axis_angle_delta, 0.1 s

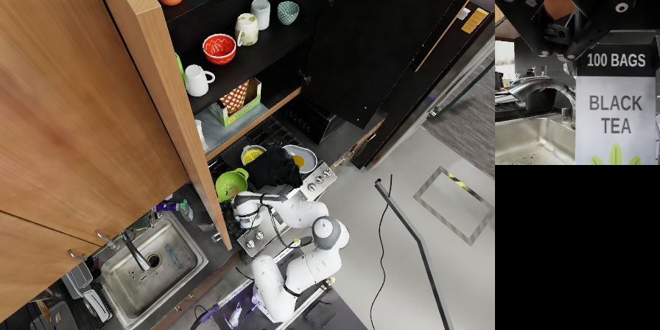R 463 25 368, 54 73 -41, 80 -59 0, 63. Camera 30 103 1817, 34 -27 -90, -62 -79 0

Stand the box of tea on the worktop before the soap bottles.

position: 0.1 2.5 -3.2; rotation: 0.74 -0.33 0.59 2.6; gripper: 2.3
